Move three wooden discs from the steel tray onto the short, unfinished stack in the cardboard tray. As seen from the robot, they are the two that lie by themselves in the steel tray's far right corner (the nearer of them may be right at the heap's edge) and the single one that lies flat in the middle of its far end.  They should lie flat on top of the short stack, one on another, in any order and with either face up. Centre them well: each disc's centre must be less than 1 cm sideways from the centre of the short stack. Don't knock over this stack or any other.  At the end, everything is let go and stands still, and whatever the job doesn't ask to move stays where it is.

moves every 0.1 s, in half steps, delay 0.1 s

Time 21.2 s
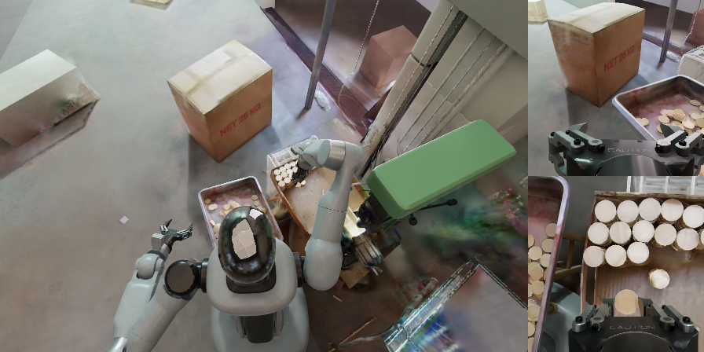C563 R536833414494600495583508555034e554685366 L398816360515558580598500481101e385744214

R498492508
R499492510
R496494506
R496496504
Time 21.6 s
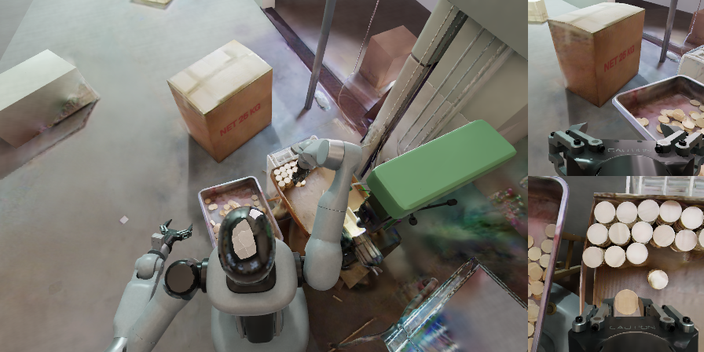C563 R536832414494600495583508555034e553685366 L398816360515558580598500481101e385744214

R498496504
hold
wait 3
R511508515508506502500
R522516529518512505500
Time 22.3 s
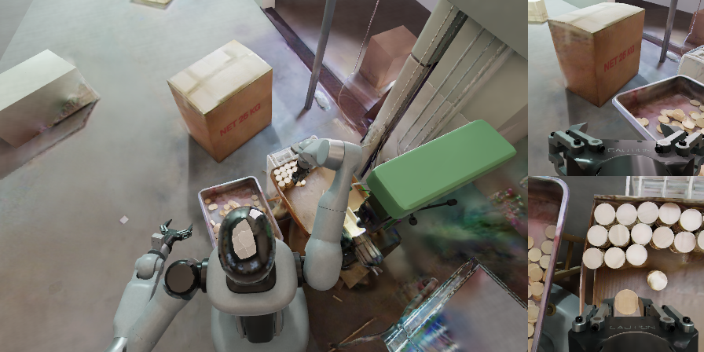C563 R536832417493600499584506554034e555685365 L398816360515558580598500481101e385744214

R534522532524518507500
R542526530526520507500
R535534522520516503500
R525538511514512501500
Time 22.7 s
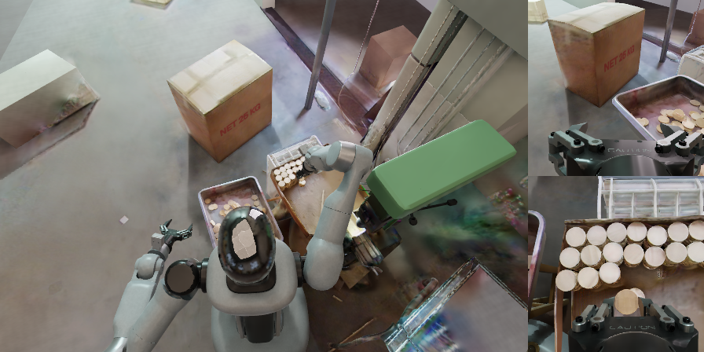C563 R543836425490598519590501544034e562687364 L398816360515558580598500481101e385744214

R516536507510510501500
R510532499504506502500
R504528496
R502522498
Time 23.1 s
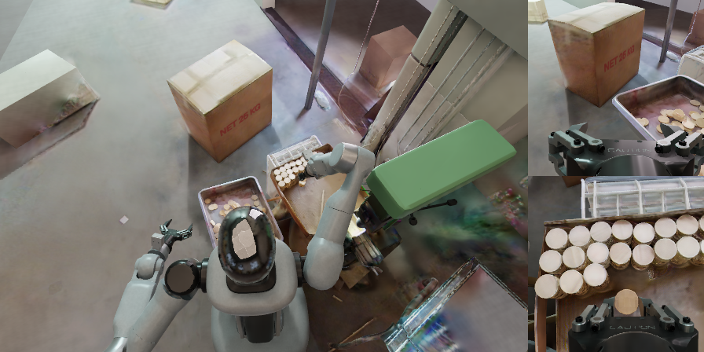C563 R545843426490597524591500540034e564691366 L398816360515558580598500481101e385744214

R502518500
R502516498e510516503
R500514498e510514501
R500514498
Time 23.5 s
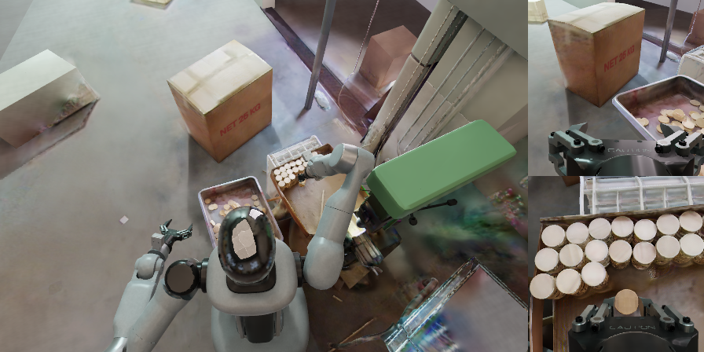C563 R545845426490596524592500540034e565694366 L398816360515558580598500481101e385744214

R502514498
R504514498
R502508498500500500514
R502504498500500500508
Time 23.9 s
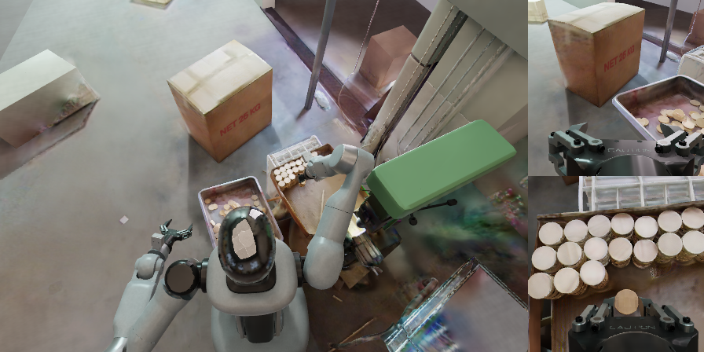C563 R545847426490597524592500540035e565695367 L398816360515558580598500481101e385744214

R502502498500500500505
hold
hold
hold
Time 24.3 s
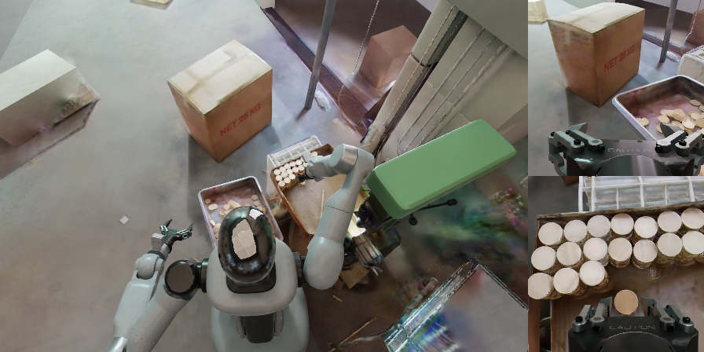C563 R545847426490596524591500540042e566695367 L398816360515558580598500481101e385744214

R500490498
R500478498
R498450500
R496430500
R470446492498500498500
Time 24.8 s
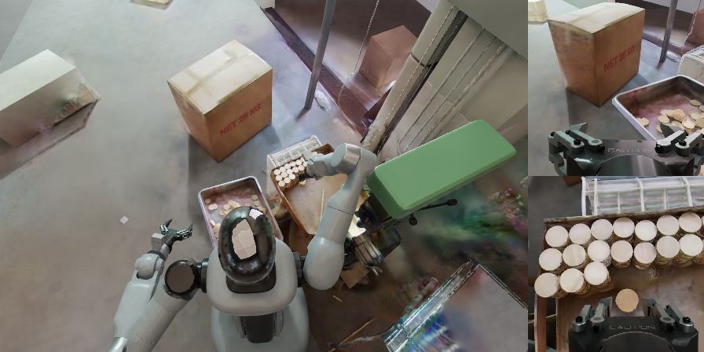C563 R544839426490597524591499541042e566690365 L398816360515558580598500481101e385744214

R443470481496500498500e492480492
R427482474494498498500e490488497
R453486486
R455490488
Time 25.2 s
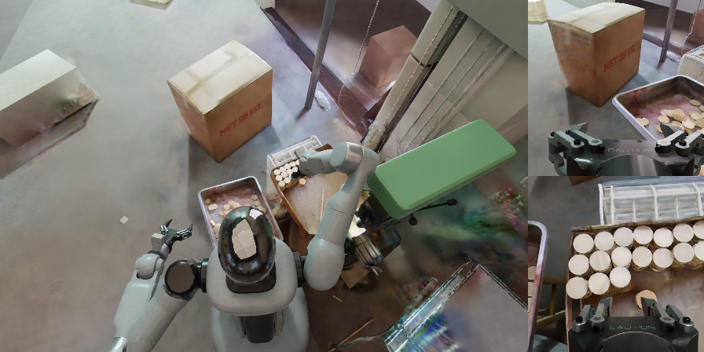C563 R535834423491597521591499540042e564686363 L398816360515558580598500481101e385744214

R445494483496502498500
R423492478
R447494487e498504504
R451498485498502500500e508514506
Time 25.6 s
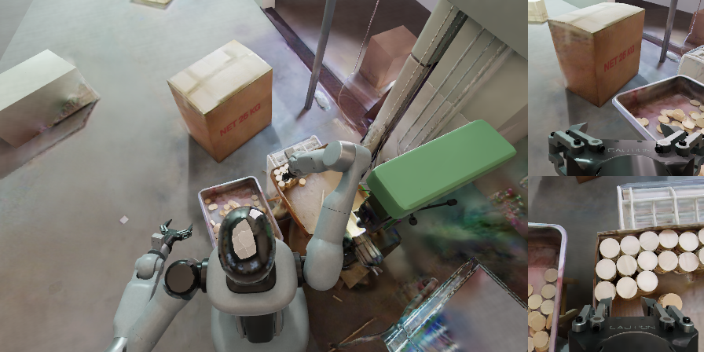C563 R522833420492598520592499540042e558685364 L398816360515558580598500481101e385744214

R439504483
R421504478496502502500
R449504485e505522510
R451508489500504500500e517536513
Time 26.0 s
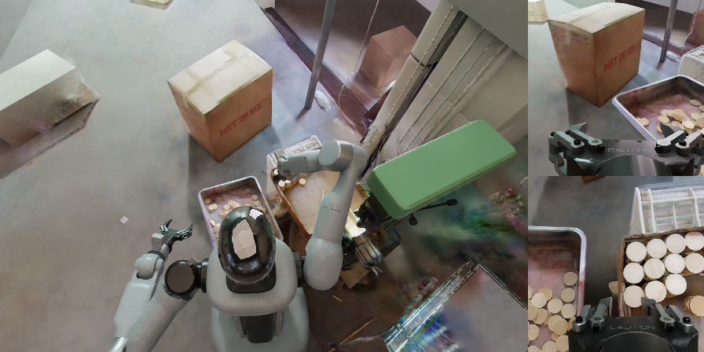C563 R511833417493598519592500538042e556688366 L398816360515558580598500481101e385744214

R439514487500508500500
R419514484500508502500
R447510491e513546515
R454518492498512500500e523564519
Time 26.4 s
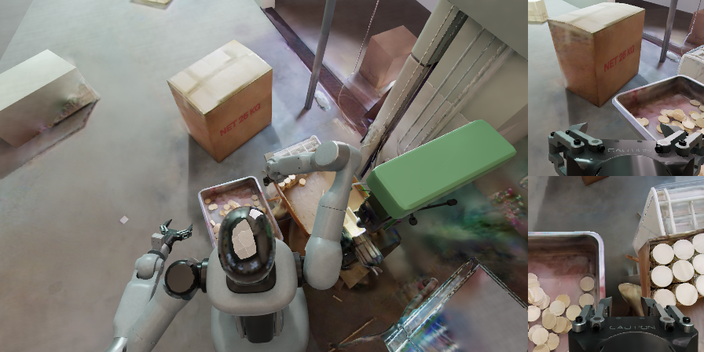C563 R499835415494598520594498533042e555695370 L398816360515558580598500481101e385744214

R443528489498526502500
R435526487500522502500
R449530489498524500500e489572521
R456536492498534498500e513612519
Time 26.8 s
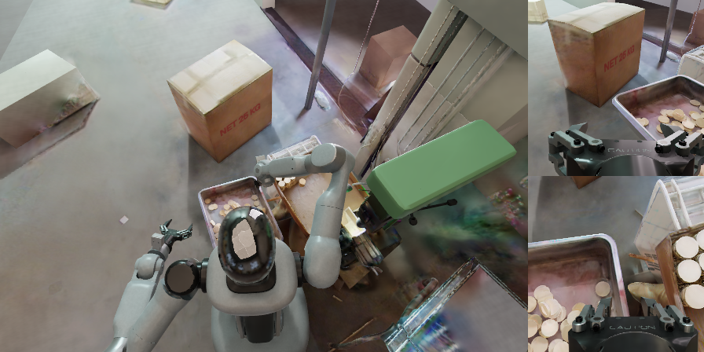C563 R491840413498598520598499518042e554705373 L398816360515558580598500481101e385744214

R455542486496538500500
R459542486494538502500
R468540492496538502500e496606502
R472540491496538500500
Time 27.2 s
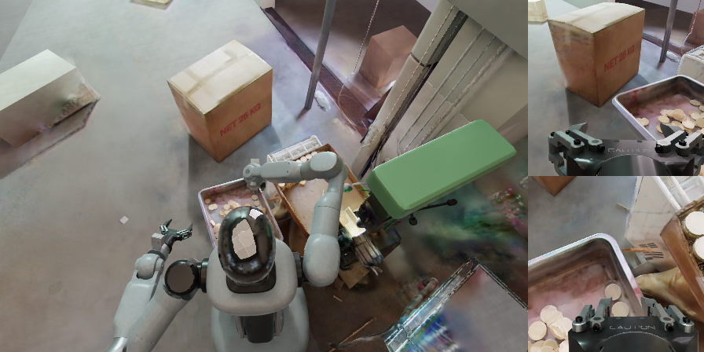C563 R483847412504598518600497491042e554726376 L398816360515558580598500481101e385744214

R473540489496536500500
R474536493496534500500e480578493
R486524495496522500500e495566490
R486522495496520502500
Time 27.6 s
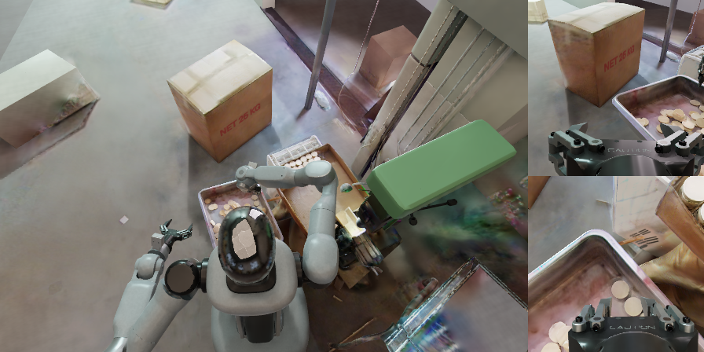C563 R479855410509599514594496466042e550743375 L398816360515558580598500481101e385744214

R484520495498522502500
R488520495498520500500e491556486
R490516497498514500500e497560482
R488516493496514502500
